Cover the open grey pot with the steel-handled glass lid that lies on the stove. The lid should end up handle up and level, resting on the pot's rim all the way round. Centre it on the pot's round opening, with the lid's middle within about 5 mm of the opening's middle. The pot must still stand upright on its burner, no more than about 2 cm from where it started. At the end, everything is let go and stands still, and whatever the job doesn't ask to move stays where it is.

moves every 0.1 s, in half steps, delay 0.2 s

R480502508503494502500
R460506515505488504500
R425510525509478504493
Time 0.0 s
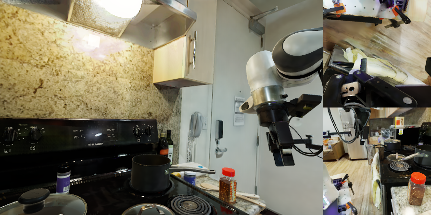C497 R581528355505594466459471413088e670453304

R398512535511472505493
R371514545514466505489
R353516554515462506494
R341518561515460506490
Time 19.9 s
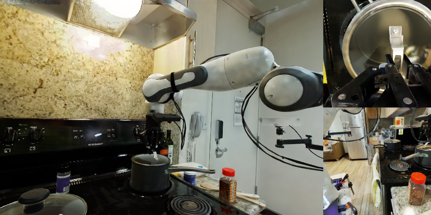C497 R490543436499600501421500438018e579474354

R506496499501500498525
R506488502501500498516
R506486502501500498507
R506470502
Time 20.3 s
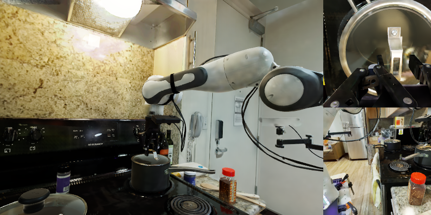C497 R490545436499600501421500438049e579474354

R507456500
R512430494500500497508
R517408490500500497508
R527392483500500497512
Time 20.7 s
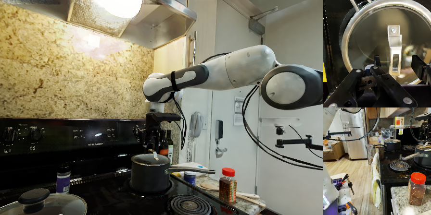C497 R490541436498600502421500438054e580472353

R536386477500500497506
R540402472500500497507
R541420470
R529456477
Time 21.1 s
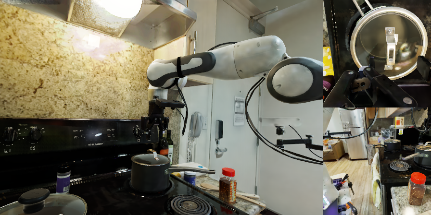C497 R494523433498600502421500438067e584468351

R520484482497500493500
R512502487497500493500
R507510490497500493500
R506508492
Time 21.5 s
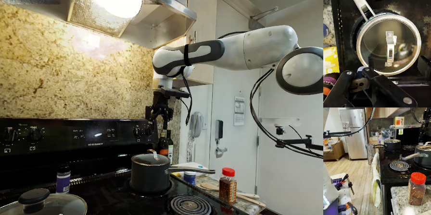C497 R497517431498600502421499438070e587465350

R505506494
R502504497
hold
hold
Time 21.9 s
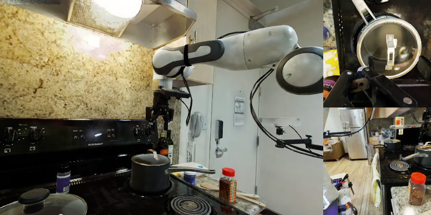C497 R498517430499600501421500438070e587465349

R498502503
R498500503
R498500503
R498498503
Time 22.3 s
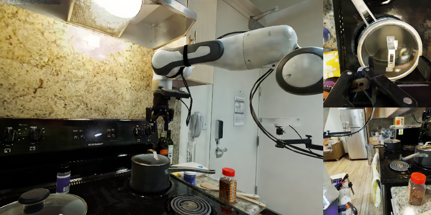C497 R498518430500600501421501438070e586465349

R496498502
R496498502
hold
hold
hold
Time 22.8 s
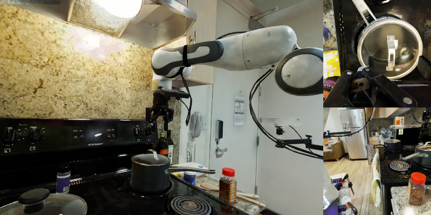C497 R498518430500600502421501438070e586465349

hold
hold
hold
hold
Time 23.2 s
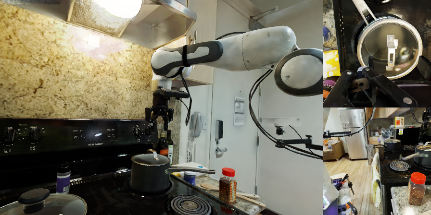C497 R498518430500600502421501438070e586465350

hold
hold
hold
hold
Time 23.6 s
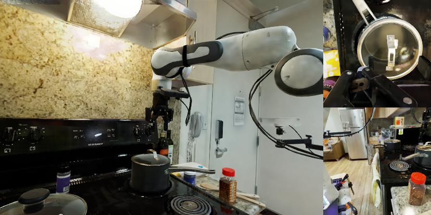C497 R498518430500600502421501438070e586465350

hold
hold
hold
hold
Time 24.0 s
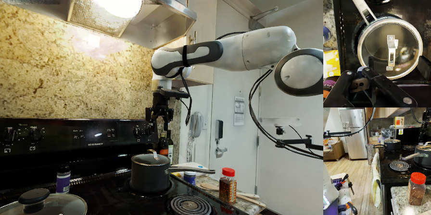C497 R498518431500600502421501438070e586465350

done
